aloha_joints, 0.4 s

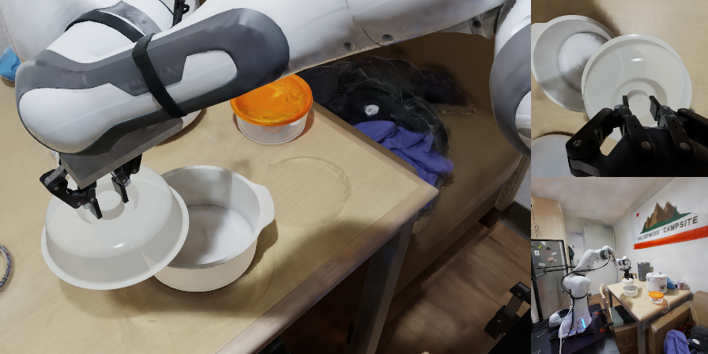R joints 30 37 -5 -82 2 119 24, 647 311 173, 0 -2 -100, 0 100 -2, 38. Camera 121 508 758, 51 -47 -72, -68 -73 0
[0.525, 0.643, -0.091, -1.429, 0.035, 2.069, 0.414, 0.43]

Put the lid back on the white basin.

[0.428, 0.406, -0.125, -1.822, 0.048, 2.231, 0.258, 0.00]
